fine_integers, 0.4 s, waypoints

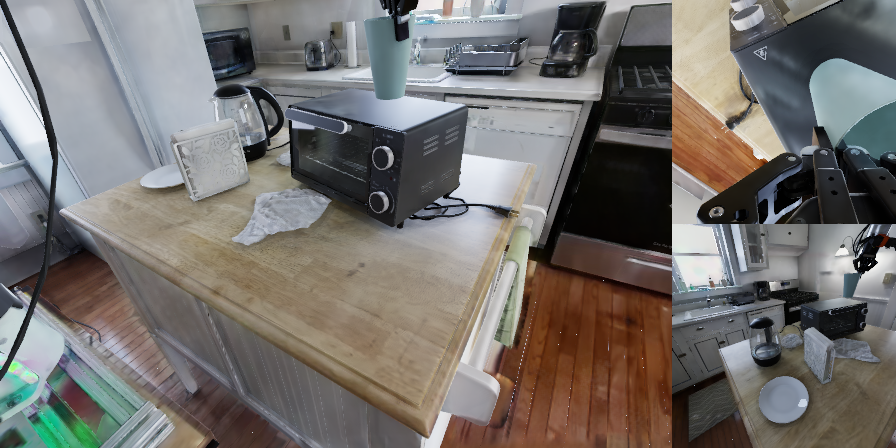R 619 -343 352, 24 -4 -97, 63 76 13, 4. Camera 30 -583 391, 69 47 -55, 52 -85 -8
61858,-34342,35178,10003,27239,723,427

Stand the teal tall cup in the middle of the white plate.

58788,-18864,35213,9975,27252,820,9
